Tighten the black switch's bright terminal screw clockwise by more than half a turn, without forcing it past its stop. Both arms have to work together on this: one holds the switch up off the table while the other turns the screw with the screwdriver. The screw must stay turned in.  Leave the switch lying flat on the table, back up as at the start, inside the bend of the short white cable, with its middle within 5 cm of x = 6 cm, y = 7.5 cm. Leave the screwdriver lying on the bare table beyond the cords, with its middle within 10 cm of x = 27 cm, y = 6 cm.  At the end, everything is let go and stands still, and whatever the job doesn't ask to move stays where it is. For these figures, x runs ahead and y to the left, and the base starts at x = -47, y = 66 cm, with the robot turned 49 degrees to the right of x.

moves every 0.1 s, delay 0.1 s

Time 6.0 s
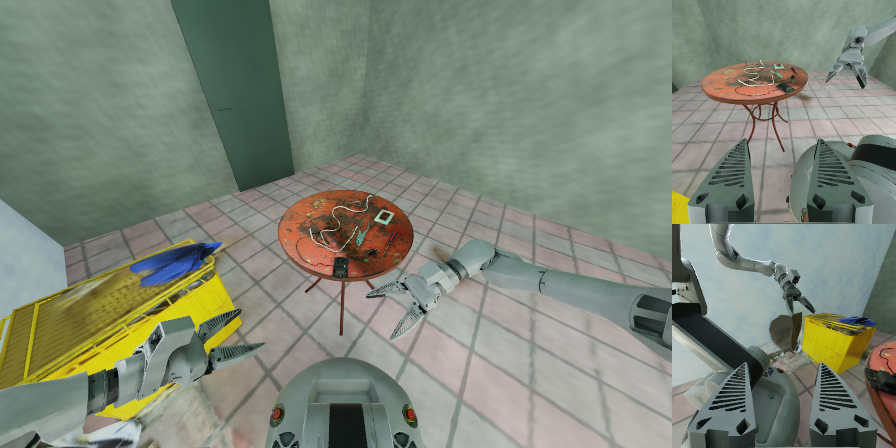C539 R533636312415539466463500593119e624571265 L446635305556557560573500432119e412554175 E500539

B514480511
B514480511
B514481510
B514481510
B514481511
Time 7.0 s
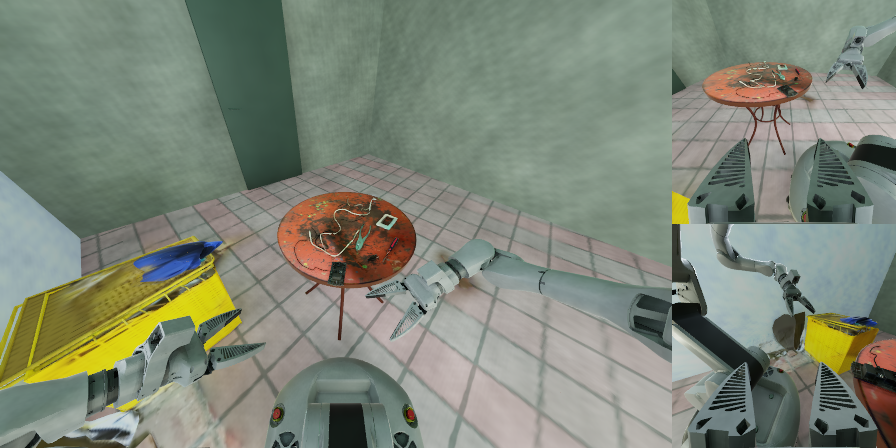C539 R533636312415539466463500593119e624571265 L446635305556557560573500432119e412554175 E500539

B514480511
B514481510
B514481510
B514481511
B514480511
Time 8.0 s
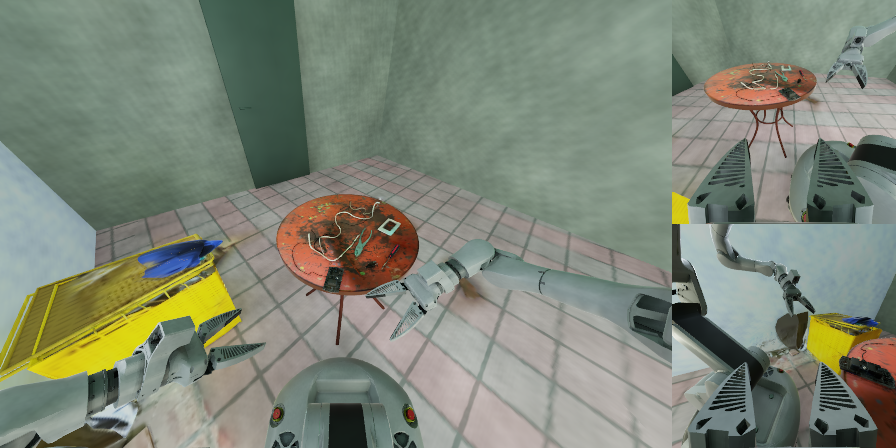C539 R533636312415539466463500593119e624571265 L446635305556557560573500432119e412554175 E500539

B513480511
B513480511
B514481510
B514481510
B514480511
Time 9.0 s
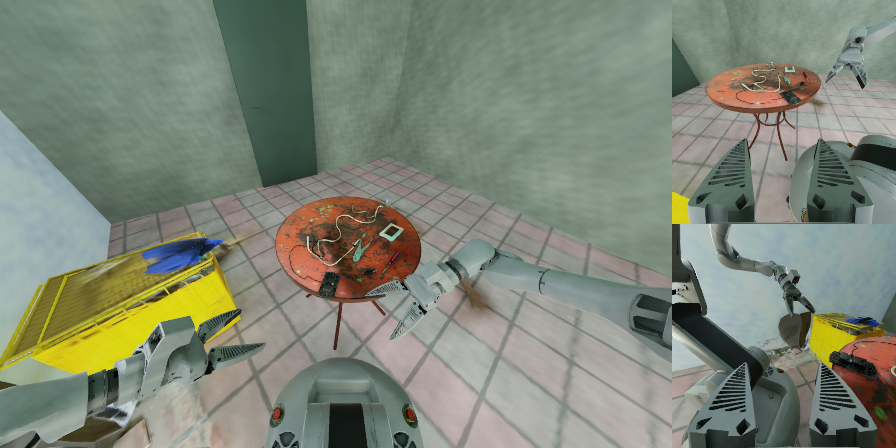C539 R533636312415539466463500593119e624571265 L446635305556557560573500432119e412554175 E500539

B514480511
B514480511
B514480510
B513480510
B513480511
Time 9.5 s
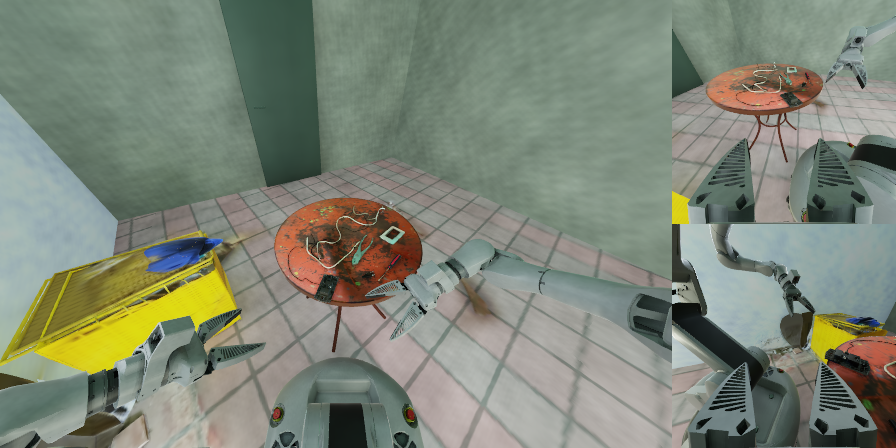C539 R533636312415539466463500593119e624571265 L446635305556557560573500432119e412554175 E500539

B513480511
B513480511
B514480511
B514480511
B514480511
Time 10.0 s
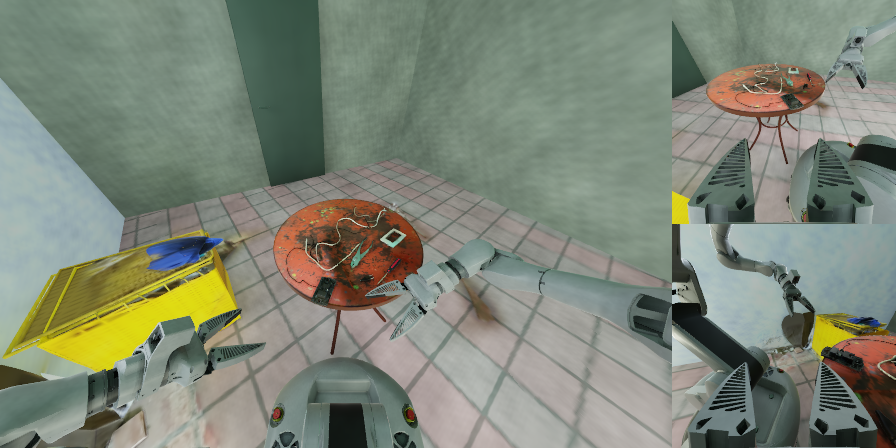C539 R533636312415539466463500593119e624571265 L446635305556557560573500432119e412554175 E500539

B513480511
B513480511
B513480511
B513480511
B513480511
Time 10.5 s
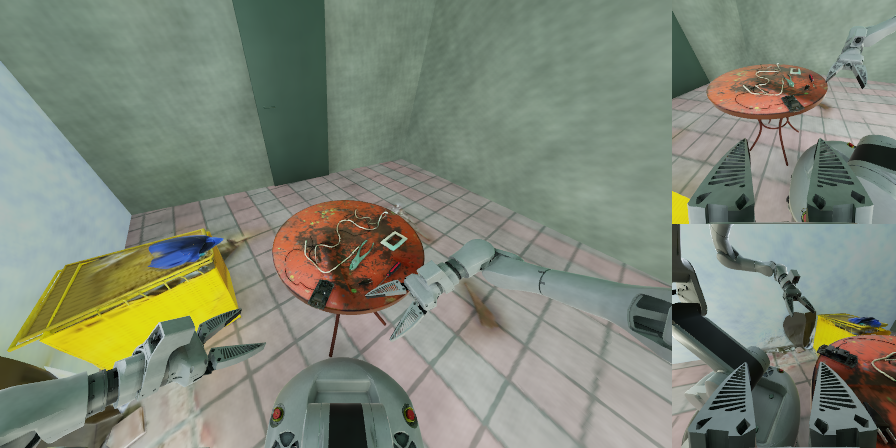C539 R533636312415539466463500593119e624571265 L446635305556557560573500432119e412554175 E500539

B513480511
B513480511
B514480510
B514480510
B514480511
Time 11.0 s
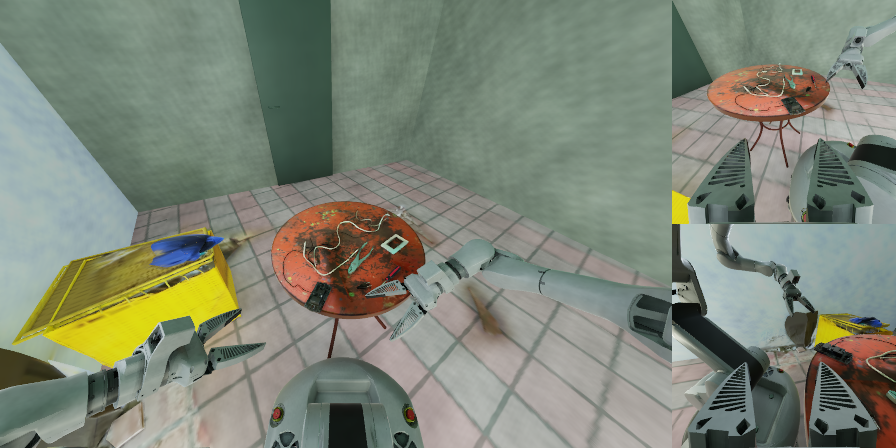C539 R533636312415539466463500593119e624571265 L446635305556557560573500432119e412554175 E500539

B513480511
B513480511
B513480511
B513480511
B513480511
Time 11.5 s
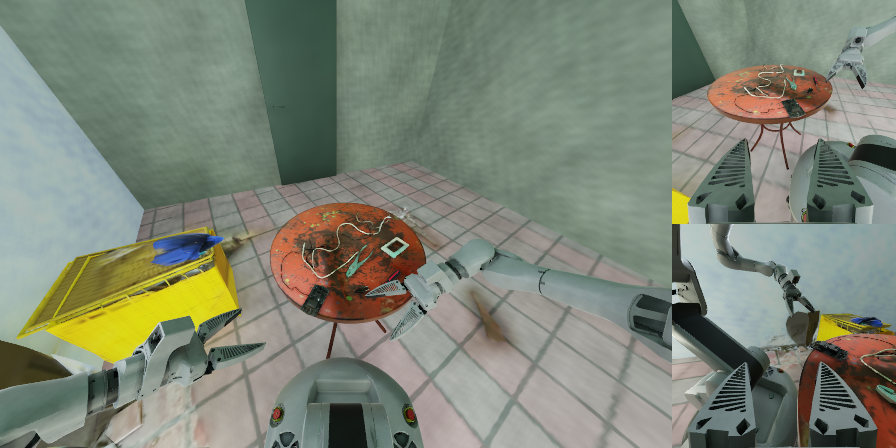C539 R533636312415539466463500593119e624571265 L446635305556557560573500432119e412554175 E500539

B513480511
B513480510
B513479510
B513479511
B513479511
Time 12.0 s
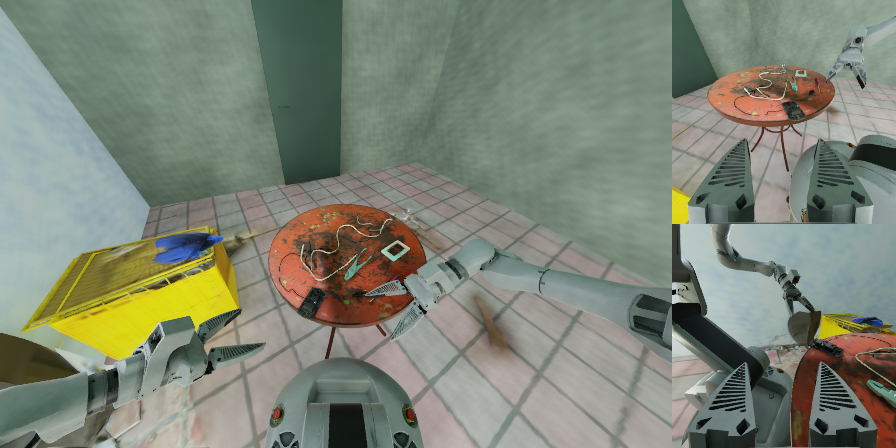C539 R533636312415539466463500593119e624571265 L446635305556557560573500432119e412554175 E500539

B513480511
B513480511
B513480511
B513480511
B513480511
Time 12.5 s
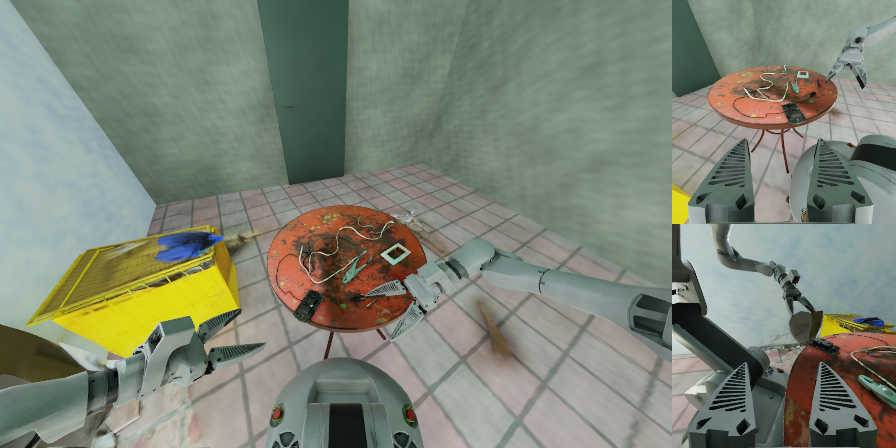C539 R533636312415539466463500593119e624571265 L446635305556557560573500432119e412554175 E500539

B513479511
B513479510
B513479510
B513479511
B513480511
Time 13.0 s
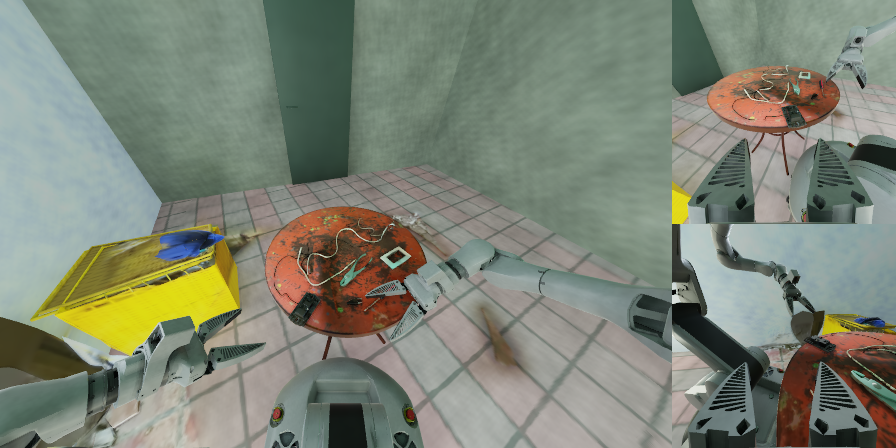C539 R533636312415539466463500593119e624571265 L446635305556557560573500432119e412554175 E500539

B513480511
B513480511
B513480511
B513480511
B513480511
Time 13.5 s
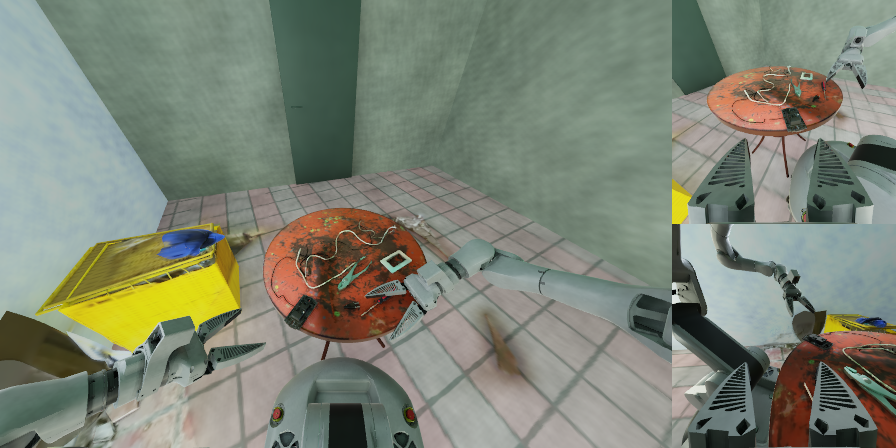C539 R533636312415539466463500593119e624571265 L446635305556557560573500432119e412554175 E500539

B512479511
B512479511
B512479511
B513479510
B513480511
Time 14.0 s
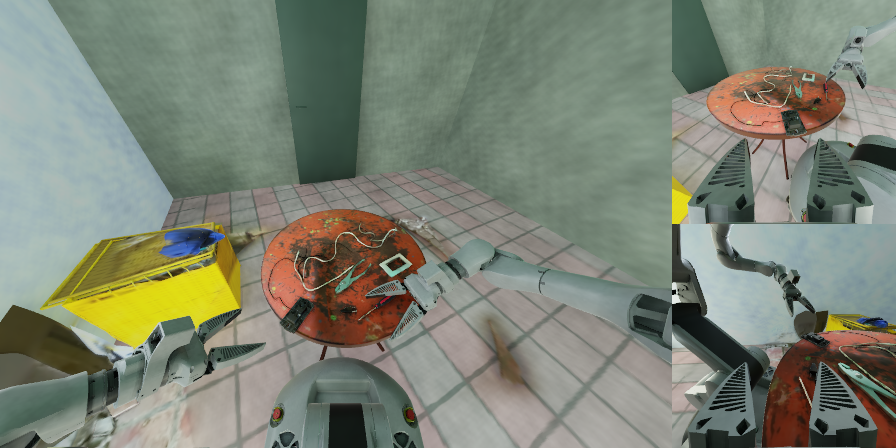C539 R533636312415539466463500593119e624571265 L446635305556557560573500432119e412554175 E500539

B513480511
B513480511
B513480511
B512479511
B512479510
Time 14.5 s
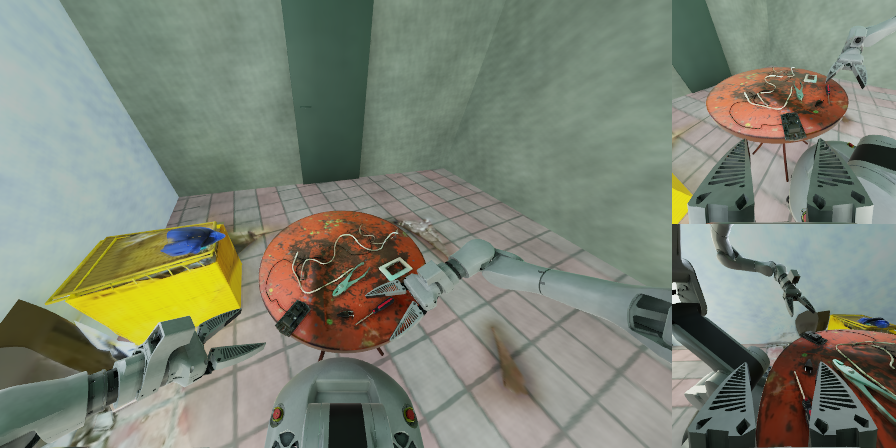C539 R533636312415539466463500593119e624571265 L446635305556557560573500432119e412554175 E500539

B512479511
B512479511
B513479511
B513480511
B513480511
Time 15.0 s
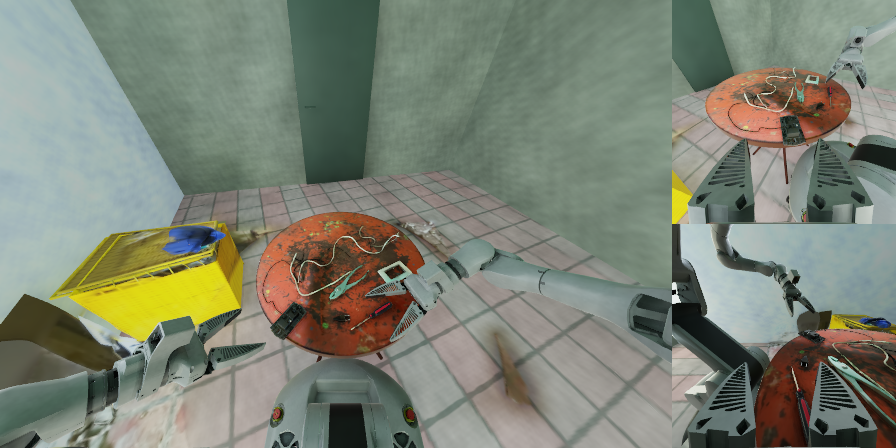C539 R533636312415539466463500593119e624571265 L446635305556557560573500432119e412554175 E500539

B513480510
B512479511
B512479511
B512479511
B512479511
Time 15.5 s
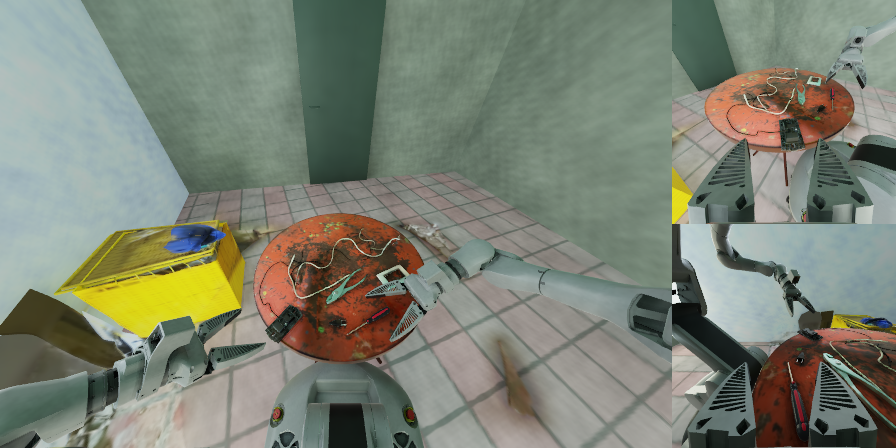C539 R533636312415539466463500593119e624571265 L446635305556557560573500432119e412554175 E500539

B512479511
B512479511
B513480511
B513480511
B513480511
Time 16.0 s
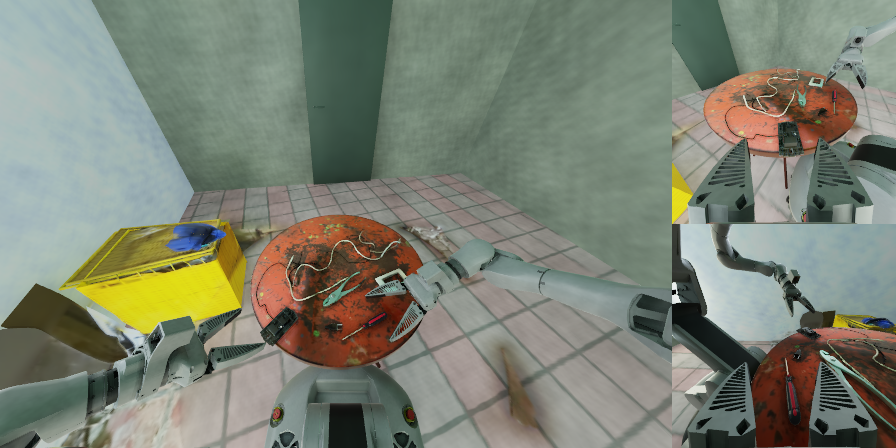C539 R533636312415539466463500593119e624571265 L446635305556557560573500432119e412554175 E500539

B512479511
B512479510
B512479510
B512479511
B512479511
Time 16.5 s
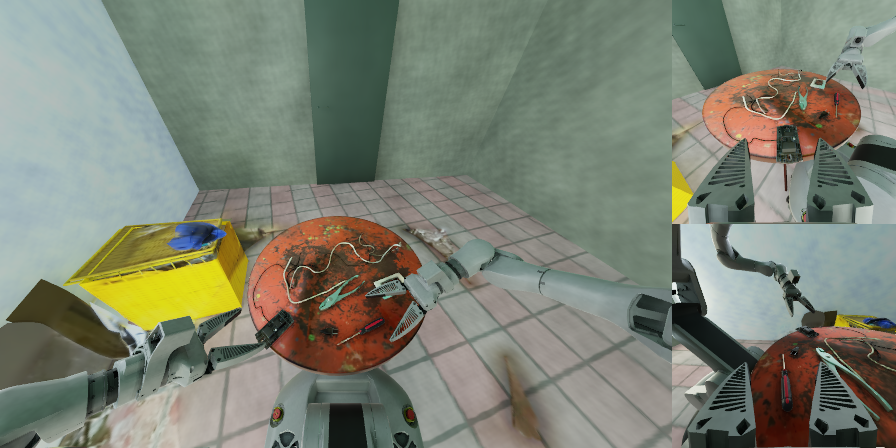C539 R533636312415539466463500593119e624571265 L446635305556557560573500432119e412554175 E500539

B512479511
B512479511
B512480511
B512480511
B512480511
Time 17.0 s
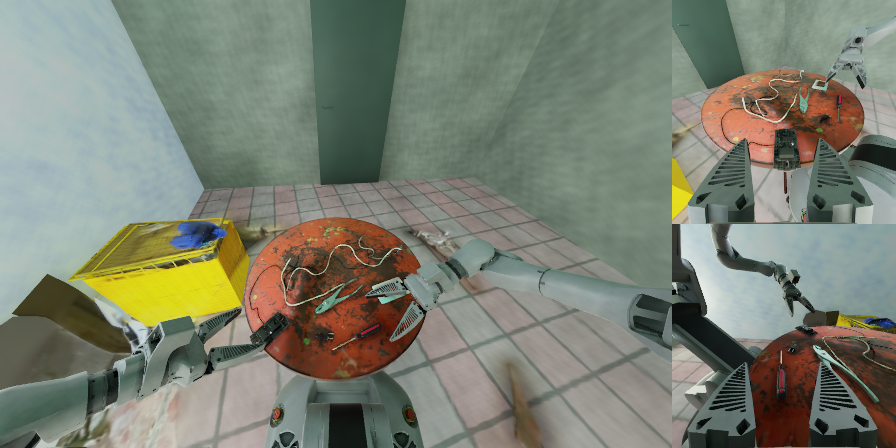C539 R533636312415539466463500593119e624571265 L446635305556557560573500432119e412554175 E500539

B512479511
B512479511
B512479511
B512479510
B509483507
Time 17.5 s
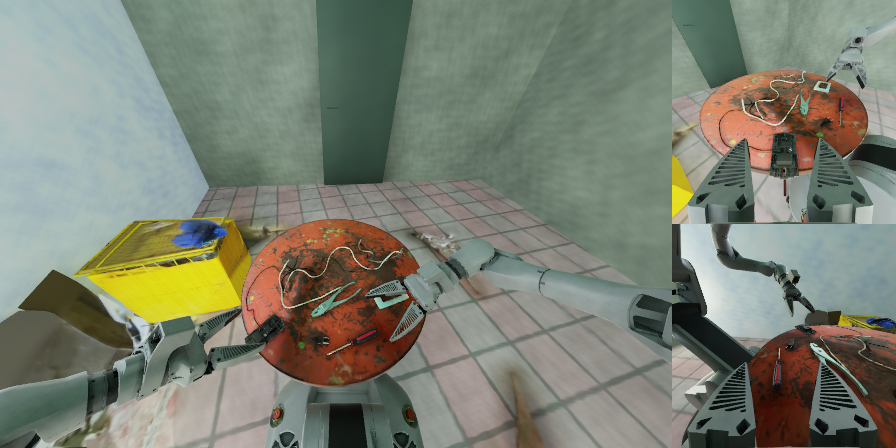C539 R533636312415539466463500593119e623571264 L446635305556557560573500432119e411554175 E500539

B507488504
B504492502
B502494501
hold
hold
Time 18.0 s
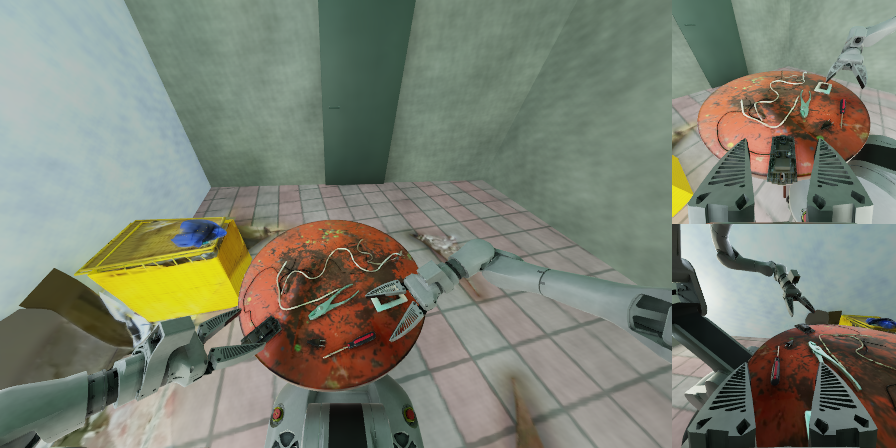C539 R533636312415539466463500593119e624571264 L446635305556557560573500432119e412554175 E500539

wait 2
R495506493500501501460 L496505496500500500460
R489513486499501502460 L492510492500501500460
R486518479499501502460 L491516491500502500460
R484519478499501502463 L493518492500501500478
R487519481499501502473 L497517497500501501487
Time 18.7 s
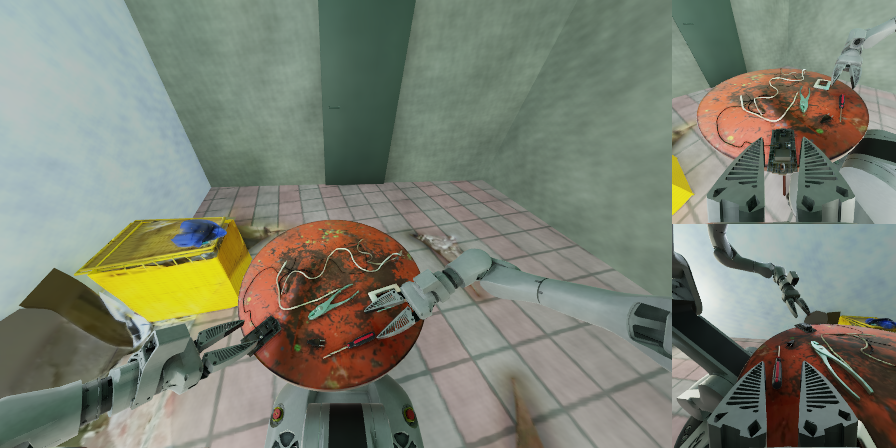C539 R529641308413538468465499594053e623573262 L443639303557557560573500431060e412555176 E500539

R490520486e496504500 L501516500
R496519492e495503505 L501514503
R499512504 L500512504
R499509504 L500509503
R499509500 L500507503
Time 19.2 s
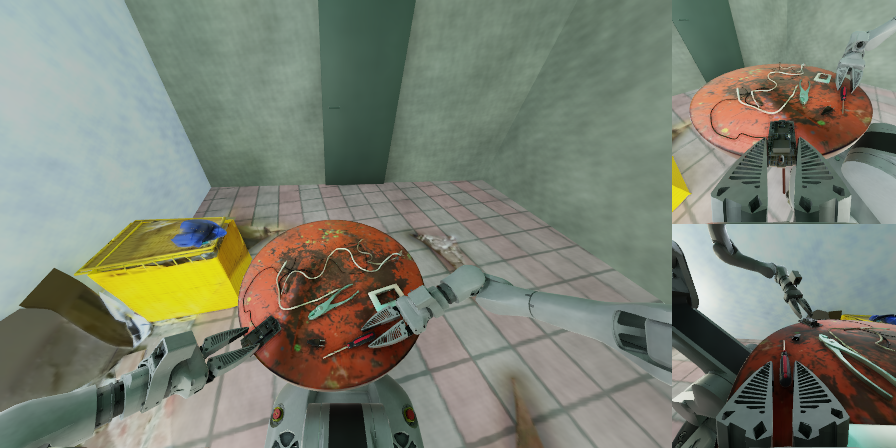C539 R526650303412536468466500594036e621576262 L443646302557557559572500431053e412558177 E500539

R499508498 L499505502
R500507496 L499504502
R500504496e500498505 L500503502
R500503496e501496505 L499501501
R500500500500500500500 L500500500 B500500500
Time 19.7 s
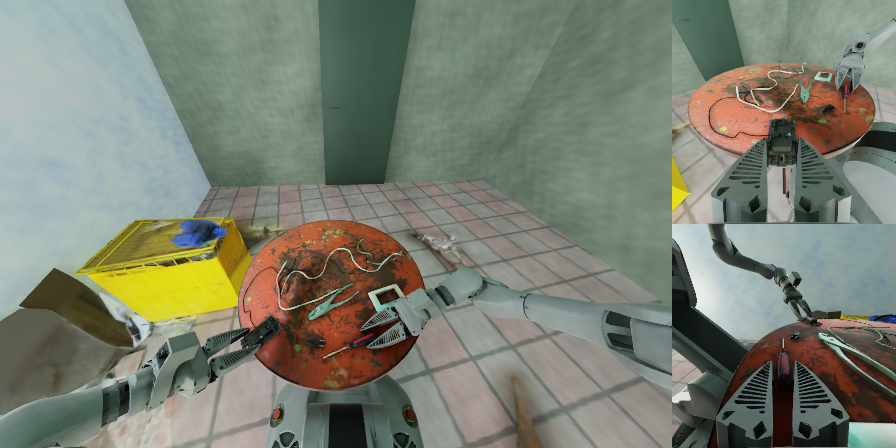C539 R525652303412535468466500594036e620577263 L444648303557557559572500431053e412559178 E500539

hold
R500503495
R500501497
R500501497
R501502498
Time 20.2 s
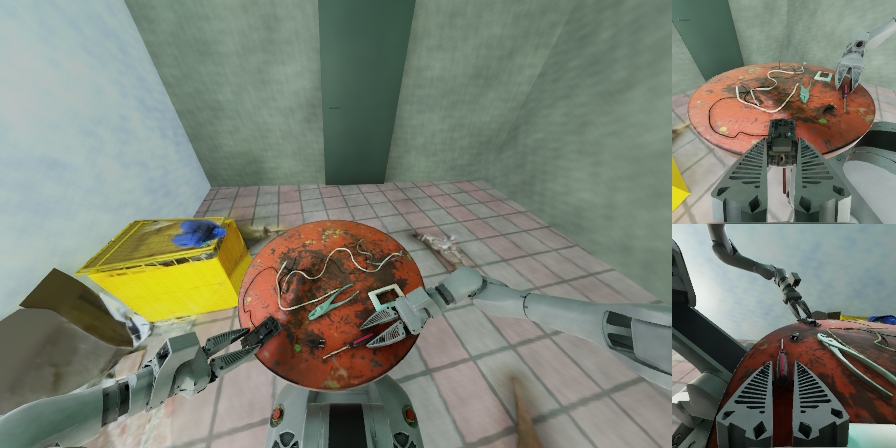C539 R525651304412535469466499594036e620577263 L444648303557557559572500431053e412559178 E500539

R501502498
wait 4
R500501500
R500502499500499499500 L500501500
R500502499 L500501501
R500503498499498499500
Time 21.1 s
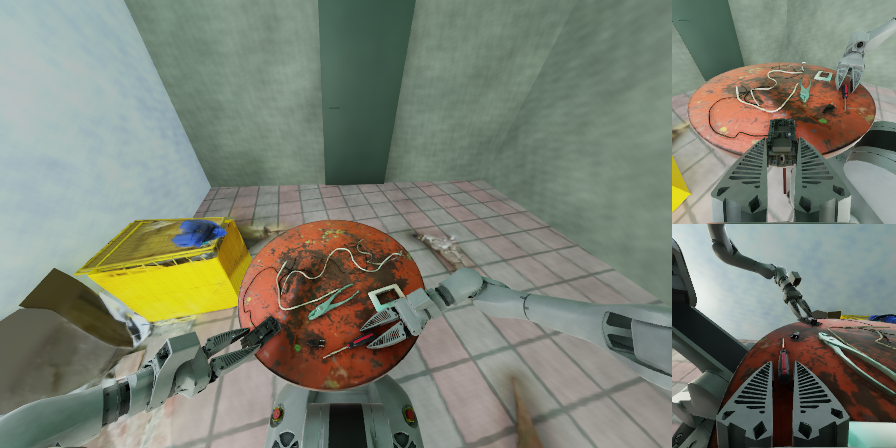C539 R525652303412535468466500594036e620577263 L444648303557557559572501431053e412559178 E500539

R500502499e500496507
R501502499e501495505
R502502501
R502502501
R502502501
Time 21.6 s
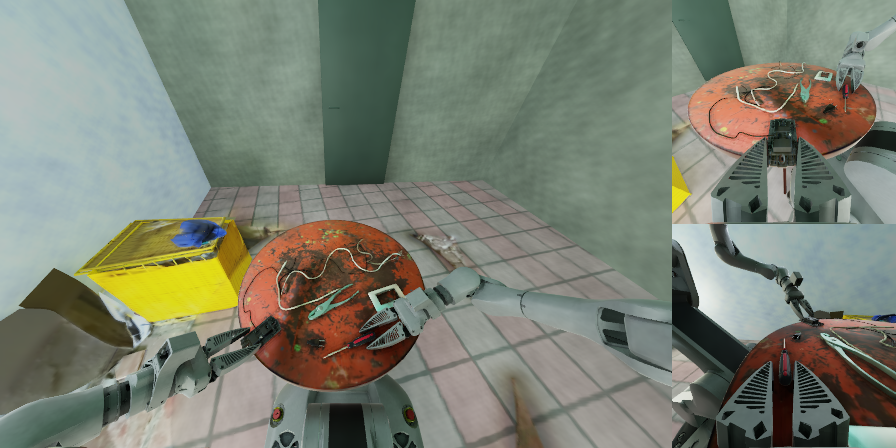C539 R525652303412535467464500593037e619577264 L443648303557557559572501431053e412559178 E500539

R502502501
R502502501
R502502501
R502502501
R502502501
R502502501
R502502500
R502502500
R502502500500500499464 L499500500500500499460
R502502500500500499464 L499500500500500499460
R501502500500500499481 L501498500500500500467
R501502500500500499481 L502498500500500500468
R501502500500500499481 L500499499500500500468
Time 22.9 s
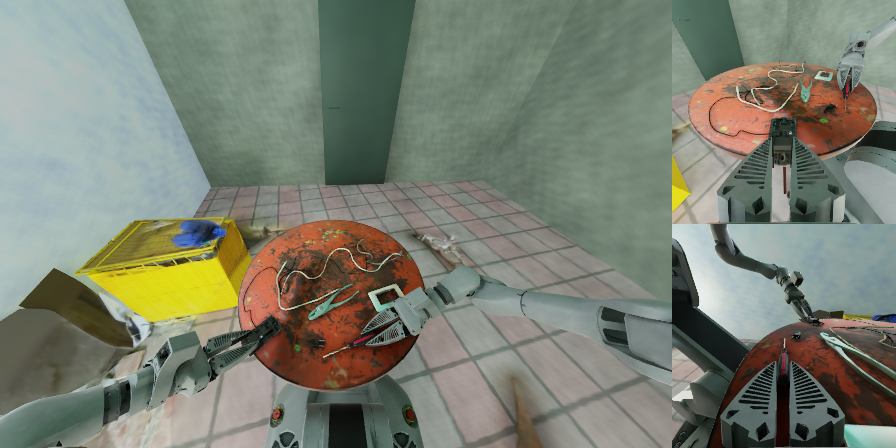C539 R525652303413535467464500593021e619577265 L443649303557557559572500431033e412560178 E500539

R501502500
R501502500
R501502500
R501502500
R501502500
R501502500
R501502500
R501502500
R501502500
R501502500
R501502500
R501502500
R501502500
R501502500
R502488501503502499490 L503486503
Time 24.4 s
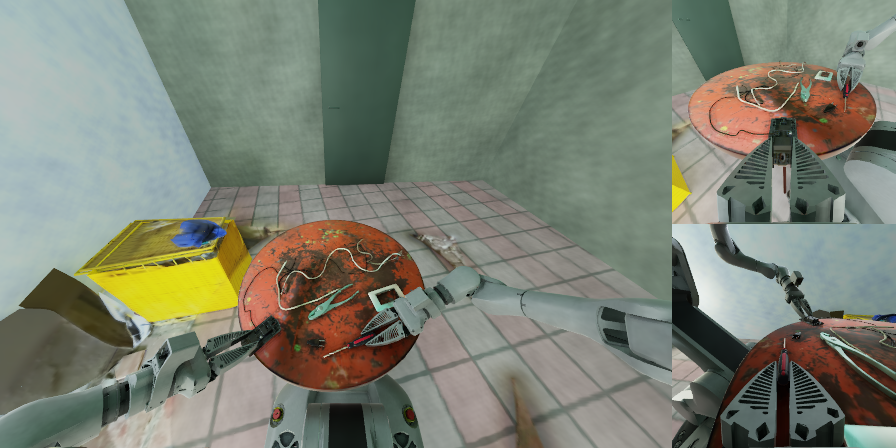C539 R525652303413536467464500593021e621575264 L443649303557557559572500431033e412559178 E500539

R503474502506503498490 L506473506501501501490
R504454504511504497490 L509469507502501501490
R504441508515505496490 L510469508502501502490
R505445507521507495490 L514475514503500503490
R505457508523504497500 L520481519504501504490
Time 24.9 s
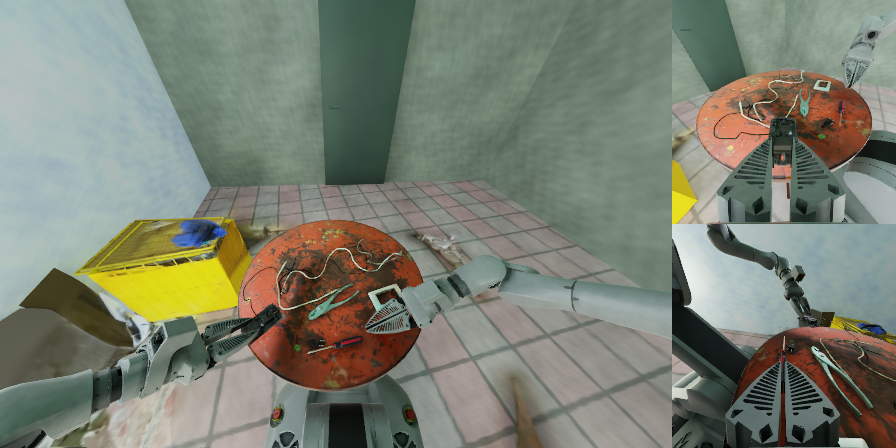C539 R526632305413547483471481594000e633560254 L448633308556556561571505430033e411556176 E500539

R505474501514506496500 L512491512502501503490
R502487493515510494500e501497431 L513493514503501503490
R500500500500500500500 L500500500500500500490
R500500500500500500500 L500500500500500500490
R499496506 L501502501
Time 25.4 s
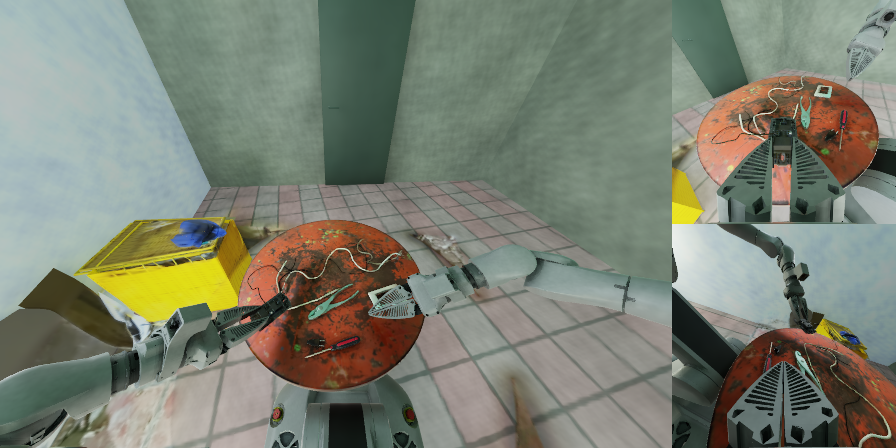C539 R527624311414550492472466590000e636554247 L452630312555556562571509430033e411557177 E500539

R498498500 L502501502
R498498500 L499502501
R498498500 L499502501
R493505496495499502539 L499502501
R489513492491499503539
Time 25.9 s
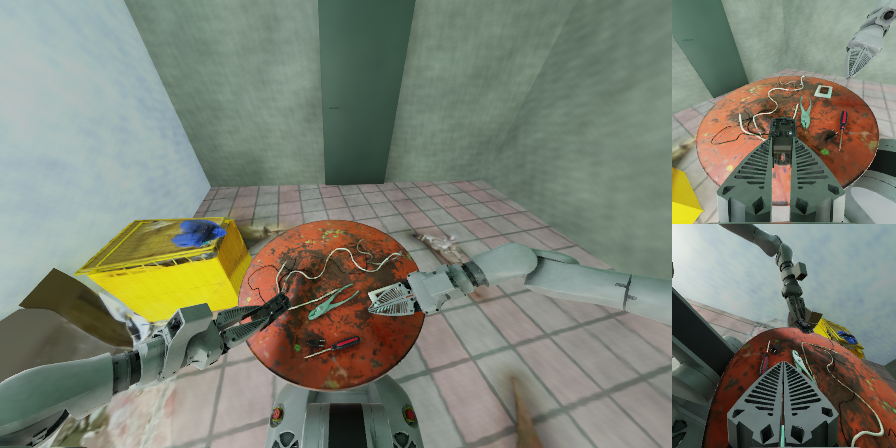C539 R527625311414550491471466590007e636555247 L452630312555556562571509430033e411557177 E500539

R486518491488500504526
R485518491487499504500
R485519491487499505500
R484518493488499505500
R484518492488499504500
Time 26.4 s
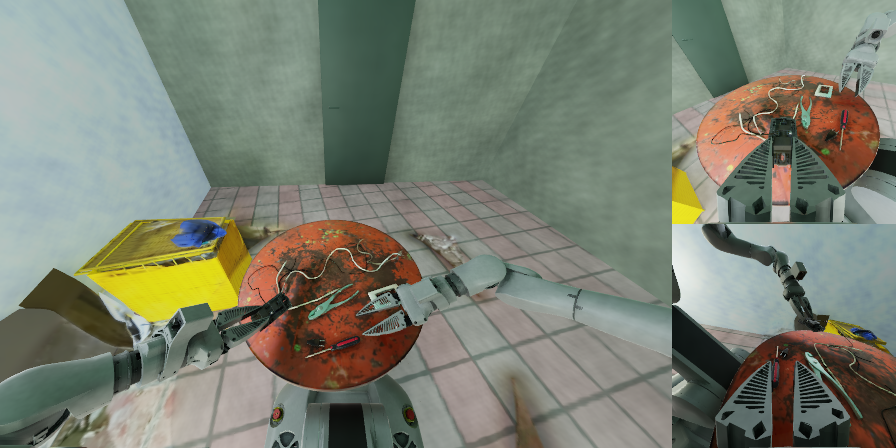C539 R521635305411542480471485595039e630568251 L452630312555556562571509430033e411557177 E500539

R484517492488499504500
R487514494490499504500e481523506
R490510496492500503500
R494505498495500502500
R497502497
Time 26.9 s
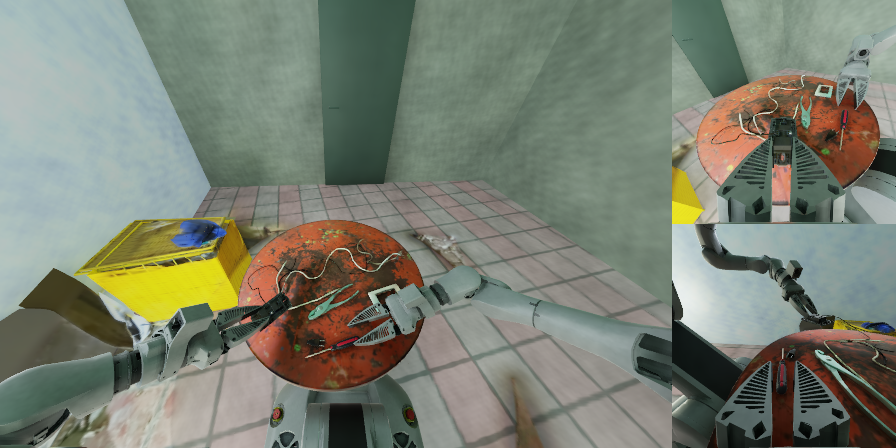C539 R515643302410533472471500596039e621579254 L452630312555556562571509430033e411557177 E500539

hold
hold
hold
hold
hold
hold
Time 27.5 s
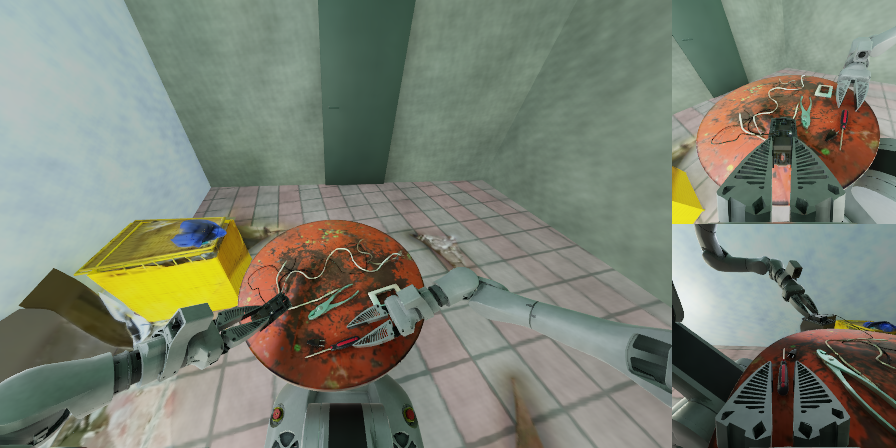C539 R515643302410532472471500596039e620580254 L452630312555556562571509430033e411557177 E500539

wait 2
R499505500
R498511499501502500500
R498514498
R499516496
R499514497
R499511498e499500503
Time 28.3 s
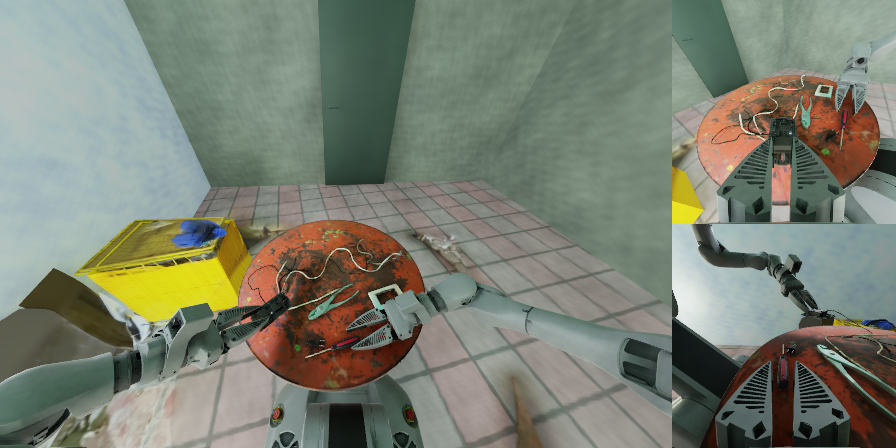C539 R514648302409532474472499596039e619582254 L452630312555556562571509430033e411557177 E500539

R499509498e501498504
R500503507
R500502505
R500502502
R500502501
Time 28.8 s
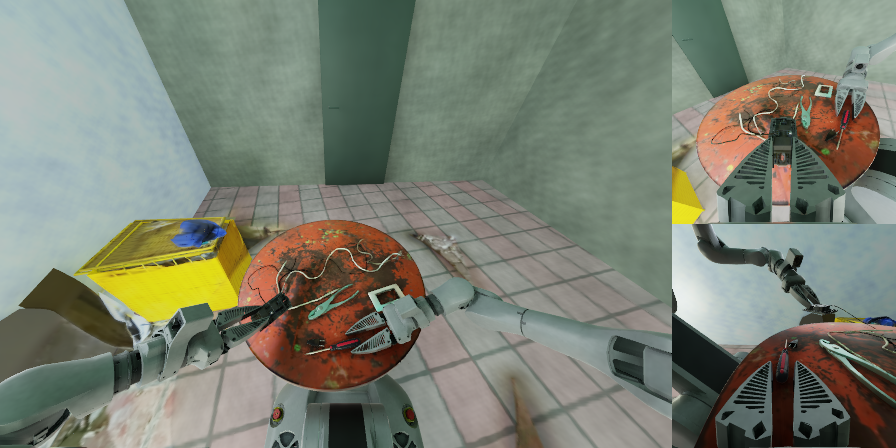C539 R514651301409532474472500596039e618583255 L452630312555556562571509430033e411557177 E500539

R499502501
Re503496503
Re503496503
R503501503
R502501502
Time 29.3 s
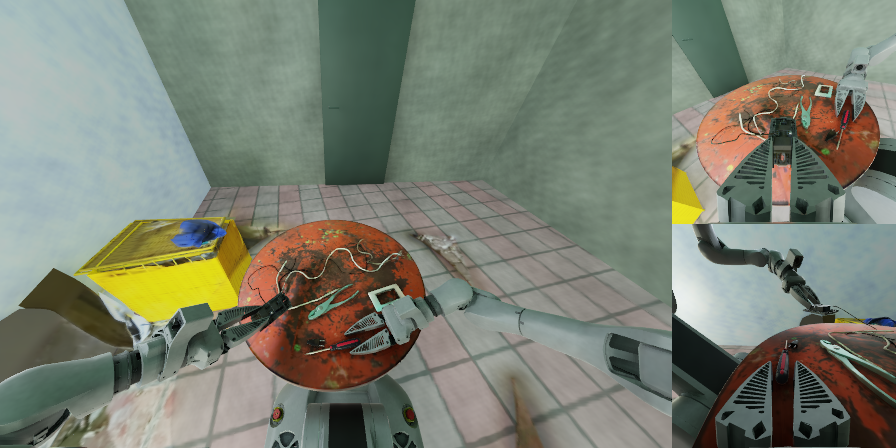C539 R513652300409532473472500596039e618582256 L452630312555556562571509430033e411557177 E500539

R502501502
R501501501
R501501501
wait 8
R501500501500501499461
R501500501500501499461
R500500501500500500481
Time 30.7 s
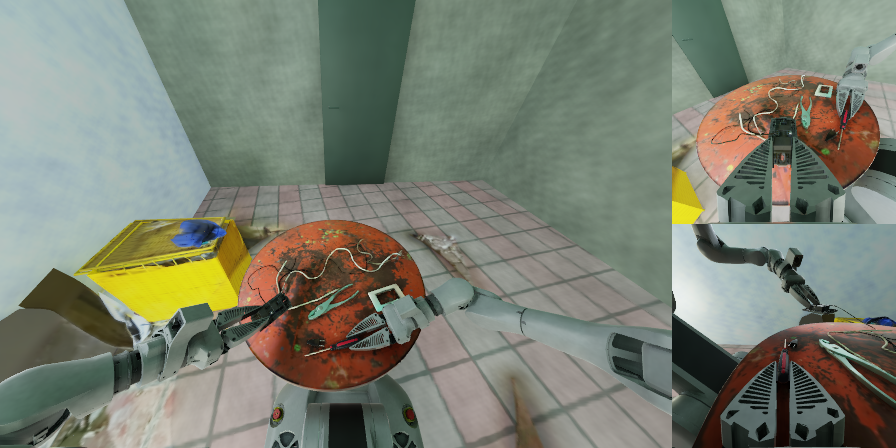C539 R514652301409532474472500596021e618582256 L452630312555556562571509430033e411557177 E500539

R500500500500500500481
R500500499500500500481
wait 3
R500497500 L505498505501500501490
R500494500501501500490 L510497511502501502490
R501489501502501499490 L513496514503501503490
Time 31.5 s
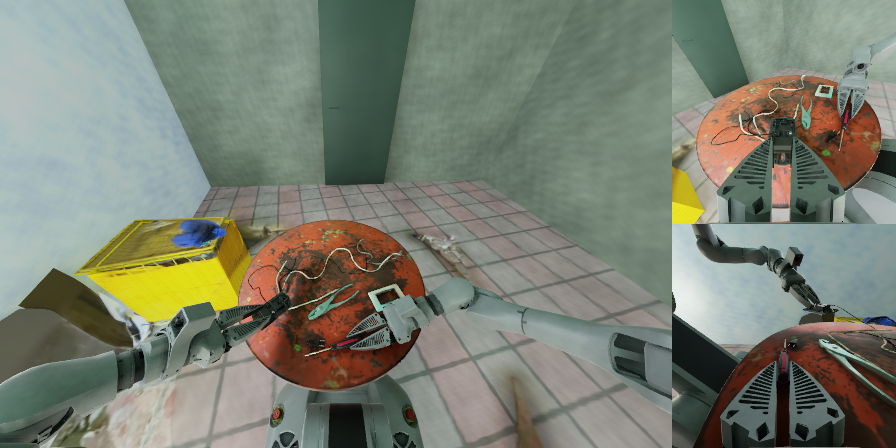C539 R514651301409533474473499596020e620581255 L454630313554556563570510430033e411557178 E500539

R502485501503501499490 L512496514503501503490
R503477502505502499490 L512495514503501503490
R503472501506502498490 L512496514504501503490
R506462501511503496490 L513496514504501503490
R508453503515505495490 L513495515503501503490
